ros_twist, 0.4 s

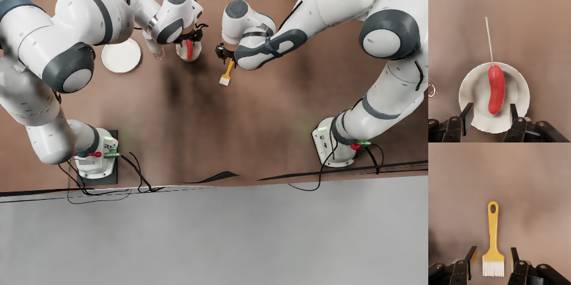R 325 -82 74, 0 0 -100, -40 -92 0, 46. L 418 104 94, 14 0 -99, 5 -100 1, 50. Camera -214 14 1116, 17 -1 -98, -5 -100 0

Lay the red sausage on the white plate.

right_twist: {linear: {x: -0.001, y: -0.001, z: -0.001}, angular: {x: 0.00, y: 0.00, z: 0.00}}
right_gripper: {position: 0.046}
left_twist: {linear: {x: 0.000, y: 0.001, z: -0.002}, angular: {x: -0.01, y: 0.00, z: 0.00}}
left_gripper: {position: 0.050}
